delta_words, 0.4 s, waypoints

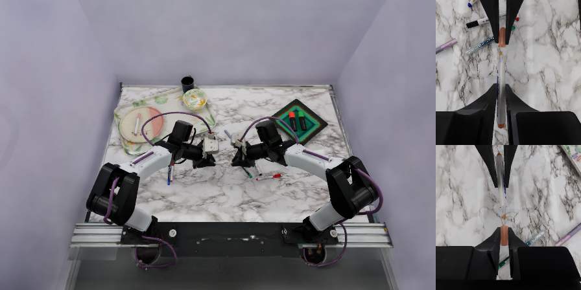R 73 864 419, -86 52 2, 3 1 100, 11. L -9 860 417, 86 50 4, 5 -1 -100, 13. Camera 966, 1 87 50, 100 -1 0

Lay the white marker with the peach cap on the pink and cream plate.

R left 1 near 5 tipaway 0 close 11 L right 3 down 3 near 4 tipleft 1 close 13
